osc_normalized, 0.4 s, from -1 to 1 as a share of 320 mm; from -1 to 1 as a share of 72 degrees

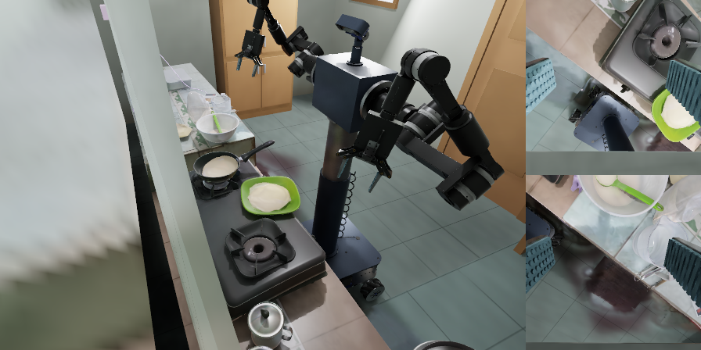R 301 -492 525, 30 0 -95, 62 -76 19, 84. L 329 497 514, 27 -1 -96, 63 -76 19, 84. Camera 835 1037 1057, -31 -74 -59, -92 38 0

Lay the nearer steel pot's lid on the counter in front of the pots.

[0.000, 0.000, 0.000, 0.000, 0.000, 0.000, -1.00, 0.432, 0.062, -0.186, 0.017, -0.012, -0.001, -1.00]
